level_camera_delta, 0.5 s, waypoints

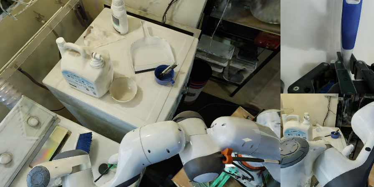R -325 899 69, -10 98 14, -90 -15 40, 16. Camera 969, 0 89 46, 100 0 0

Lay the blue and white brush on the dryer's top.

R497501497499500501484
